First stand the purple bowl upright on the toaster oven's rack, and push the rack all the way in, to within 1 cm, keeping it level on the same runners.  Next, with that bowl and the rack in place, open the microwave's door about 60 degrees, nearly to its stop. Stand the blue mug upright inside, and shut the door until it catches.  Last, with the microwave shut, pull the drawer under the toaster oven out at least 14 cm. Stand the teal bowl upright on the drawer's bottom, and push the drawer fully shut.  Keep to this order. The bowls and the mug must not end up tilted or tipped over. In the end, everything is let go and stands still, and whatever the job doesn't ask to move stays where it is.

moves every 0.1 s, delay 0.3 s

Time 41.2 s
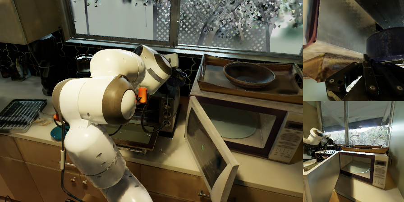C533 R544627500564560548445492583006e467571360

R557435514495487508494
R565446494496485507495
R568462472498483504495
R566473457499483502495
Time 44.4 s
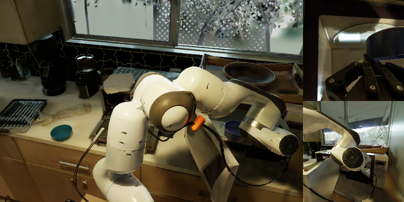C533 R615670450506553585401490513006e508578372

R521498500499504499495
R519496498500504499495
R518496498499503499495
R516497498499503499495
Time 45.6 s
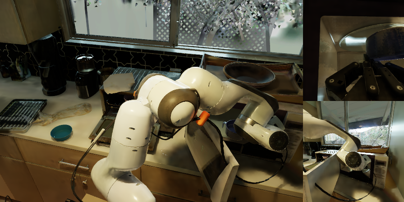C533 R620675457513554583403491521006e512582378

R499499498
R499499498
R498499499
R498499500
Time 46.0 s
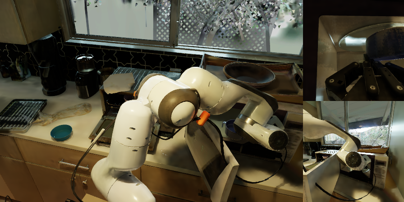C533 R620675457513554583403491521006e512582379

R497499500
R498499500
R498499499
R498499499
R500504513500503500495
R501508528500506500495
R503514540501508500495
R505520547501509501495
R508525540500507501495
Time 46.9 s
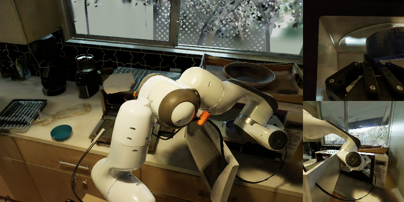C533 R620676458513555583403491522006e512582379

R511528531500506501495
R512522519500504500495
R512514510500503500495
R511508506
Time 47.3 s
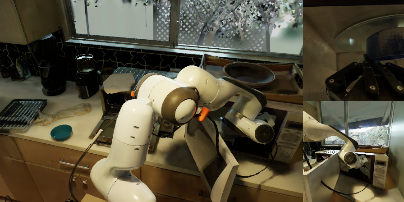C533 R619679469518554582404490528006e512584383

R509503504
R508502504501502499523
R507503503501502499523
R505504503501501499522
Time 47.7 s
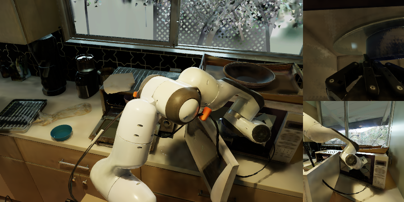C533 R620683472519555581405490529006e514586386

R503507501499500499512
R501509500
R500507500
R500504500
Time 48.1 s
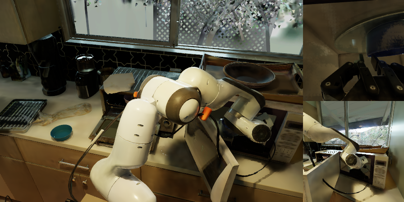C533 R622682473521553582405489531027e514587387

hold
R500498499
R500498499
R499498499
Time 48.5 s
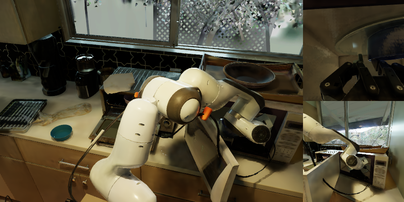C533 R622684473521554581405490531028e515588388

R498499499
R498499499
R498499499
R498499499
R498499499
R498499499
R498499499
R498499499
R498499499
R498499499
R498499499
R498499499
R498499499
R498500499
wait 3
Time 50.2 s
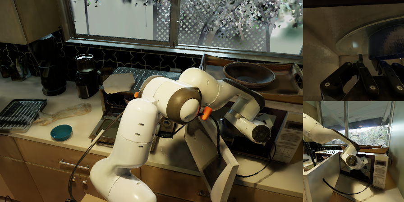C533 R622684473521554581405491530028e515587388

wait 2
R497491490
R495481479
R490469466
R487460456500499500500
R477452448501493501500
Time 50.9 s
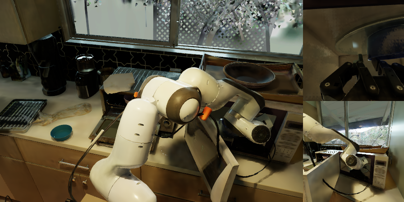C533 R622683472521554581405491531028e514586387

R467448443501488502500
R458445440501482503500
R453444438501479503500
R449444438499478503500
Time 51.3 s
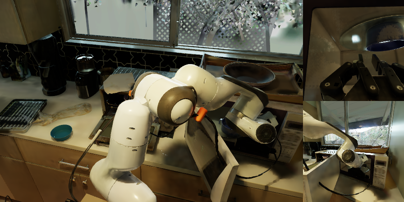C533 R620673461520555581404494528028e508581378

R448445439498478502500
R447446441494482500493
R446447443490486499493
R444448445485492496486
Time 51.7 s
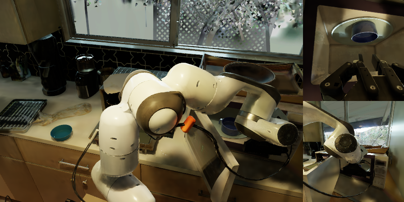C533 R609657443504555583400494508028e499574364

R441448446481496494491
R436451446478501493485
R432455446476504493492
R427465445475507496490
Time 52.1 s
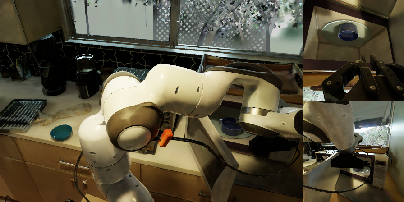C533 R595641427495564576400499494016e485571350

R424474444475509498500
R423485443475511502500
R423492443475513505500
R427505446476514507500
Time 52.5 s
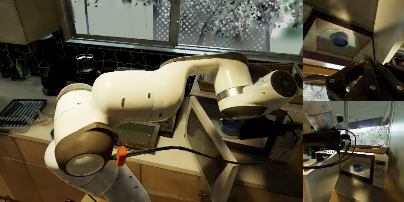C533 R577627413502580560400506494002e462574338

R431514448477515508500e445531495
R454535461483512506500e461525495
R474551474489509504500
R496559485494507503500
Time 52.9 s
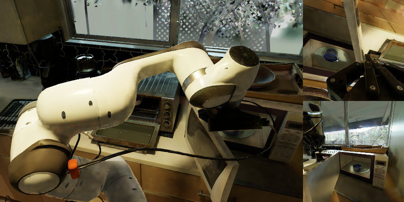C533 R554624398503592539400503501000e441582333

R513561492496506502500
R530542496497505501500
R541522498497504501500
R543507499498503501500
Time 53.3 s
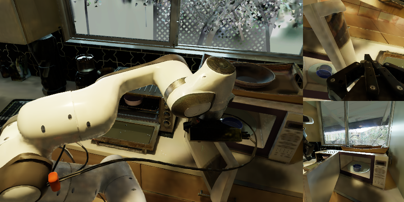C533 R545637392502596529400500506000e432588331

R542499498499503502500
R540496498499503502500
R538495499500503502500
R543495501501505501500
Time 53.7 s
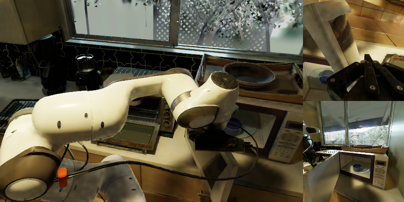C533 R551646393504596528400501509000e436585333

R548495504502506501500
R557496509504508501500
R564497514505509501500
R573497522506510501500e566475521
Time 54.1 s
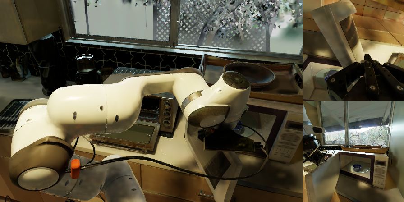C533 R560646393505596528401502511000e443581336

R579497528507511501500e572476524
R581498536507512501500
R582498542507513501500
R579499548507514501500
